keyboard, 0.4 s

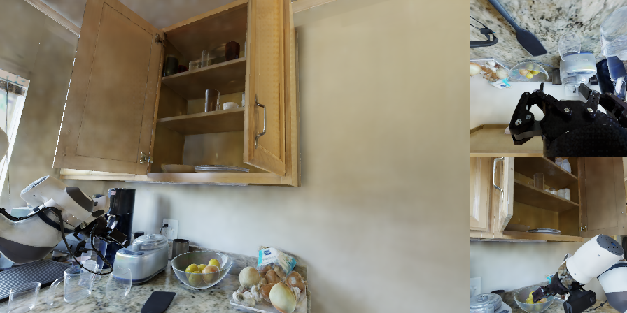R -429 218 753, 31 62 72, -92 0 40, 88. Camera 446, -1 -17 98, 100 -4 0

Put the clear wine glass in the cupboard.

> a22 f25 w16 i1 q1 x1
